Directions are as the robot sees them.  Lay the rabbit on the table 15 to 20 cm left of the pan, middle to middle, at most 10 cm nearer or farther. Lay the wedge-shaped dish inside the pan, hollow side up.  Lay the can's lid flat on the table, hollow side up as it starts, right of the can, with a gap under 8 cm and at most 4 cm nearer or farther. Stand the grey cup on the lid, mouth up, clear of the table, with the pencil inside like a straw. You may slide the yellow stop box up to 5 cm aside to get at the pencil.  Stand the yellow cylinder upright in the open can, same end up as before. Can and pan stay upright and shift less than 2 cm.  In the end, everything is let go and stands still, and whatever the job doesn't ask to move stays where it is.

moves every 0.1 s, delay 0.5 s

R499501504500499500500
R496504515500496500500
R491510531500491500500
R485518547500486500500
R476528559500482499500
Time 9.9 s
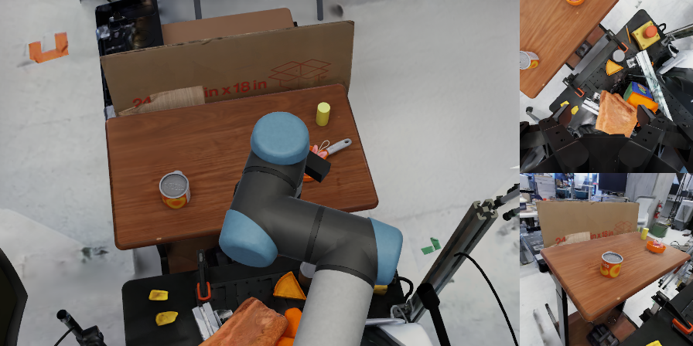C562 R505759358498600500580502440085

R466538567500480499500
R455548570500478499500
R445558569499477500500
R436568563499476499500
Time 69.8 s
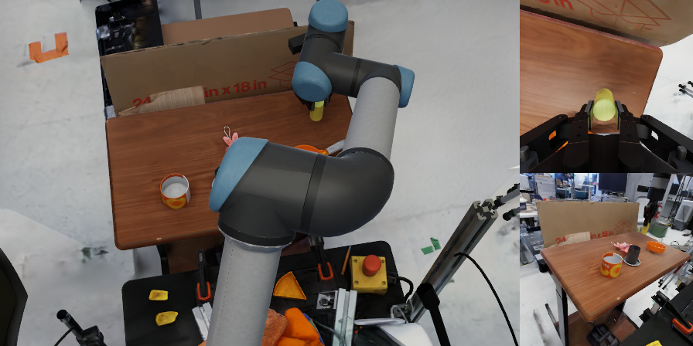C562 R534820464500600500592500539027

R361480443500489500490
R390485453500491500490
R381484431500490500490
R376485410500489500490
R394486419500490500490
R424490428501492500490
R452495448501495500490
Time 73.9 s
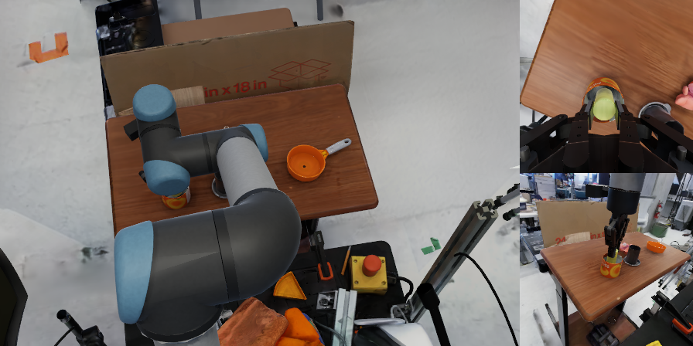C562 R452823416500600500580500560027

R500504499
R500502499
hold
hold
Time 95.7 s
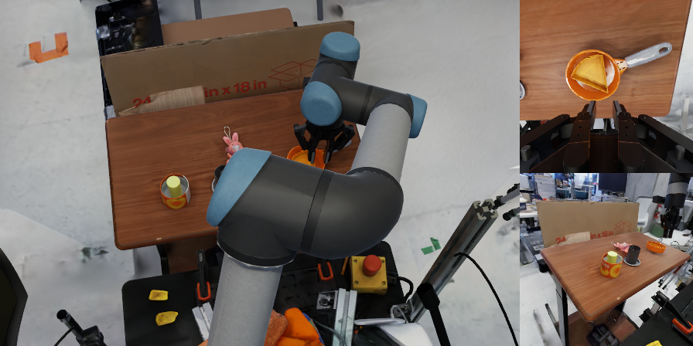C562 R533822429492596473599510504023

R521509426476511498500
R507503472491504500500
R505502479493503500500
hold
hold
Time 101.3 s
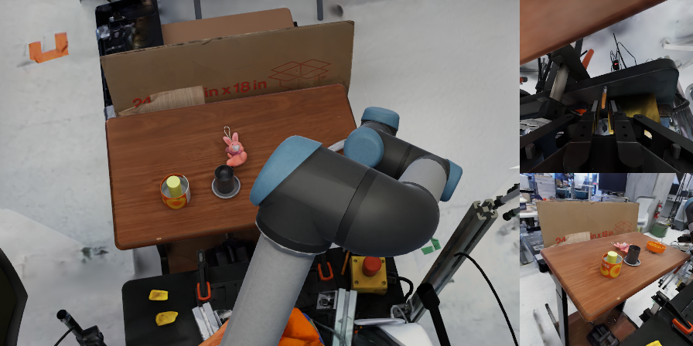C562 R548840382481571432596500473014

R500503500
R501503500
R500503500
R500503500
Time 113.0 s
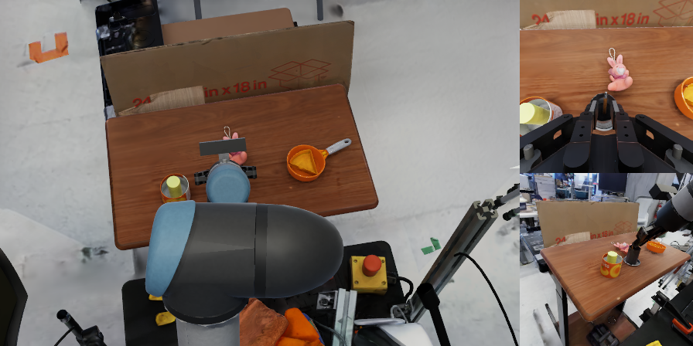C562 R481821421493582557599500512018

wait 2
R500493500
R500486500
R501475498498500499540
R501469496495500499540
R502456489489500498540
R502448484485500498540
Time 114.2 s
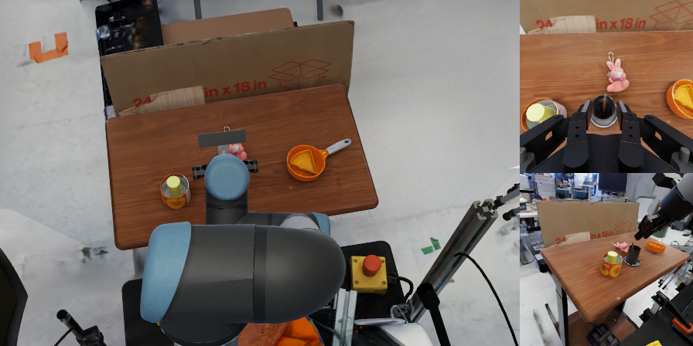C562 R481810419494586551599500512046

hold
hold
hold
hold
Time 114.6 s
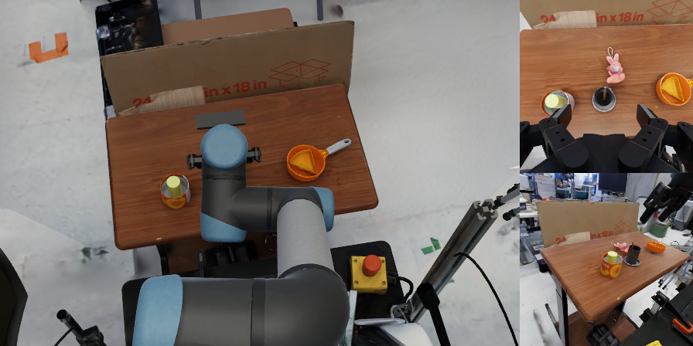C562 R481800416495591541599500511085

hold
hold
hold
hold
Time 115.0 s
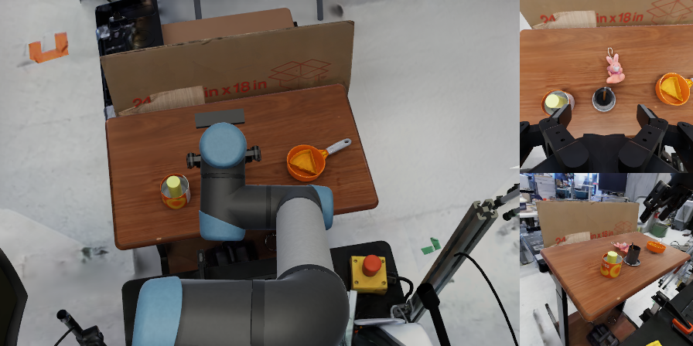C562 R481800416495591542599500511085

hold
hold
hold
hold
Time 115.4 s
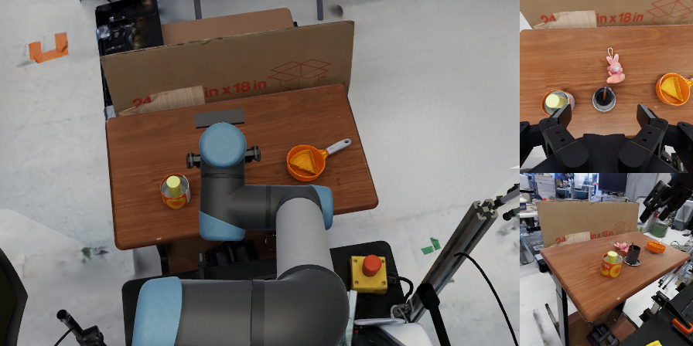C562 R481800416496591542599500511085

hold
hold
hold
hold
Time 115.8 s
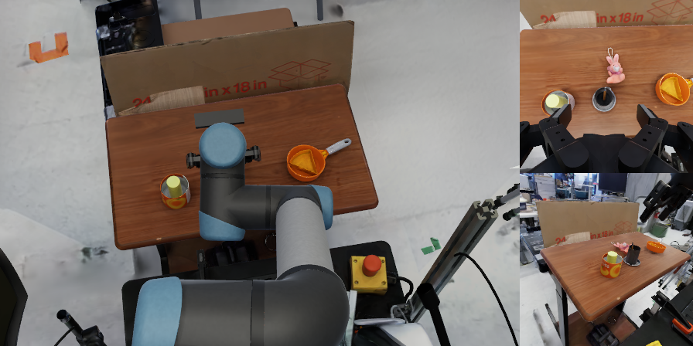C562 R481800416496591542599500511085

done
